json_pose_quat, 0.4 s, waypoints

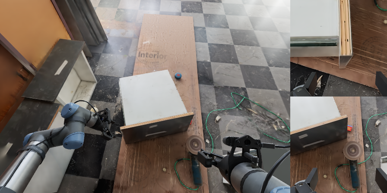R 365 -308 543, 47 1 -88, 1 -100 -1, 88. L 491 134 242, 3 -52 -85, -94 -31 15, 88. Camera 256 -72 1091, 49 5 -87, 11 -99 0
{"right": {"position": [0.365, -0.308, 0.543], "rotation": [0.003, -0.970, -0.002, -0.241], "gripper": 0.088}, "left": {"position": [0.491, 0.134, 0.242], "rotation": [0.213, 0.791, -0.549, 0.166], "gripper": 0.088}}

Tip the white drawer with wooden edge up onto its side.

{"left": {"position": [0.494, 0.124, 0.235], "gripper": 0.060}}
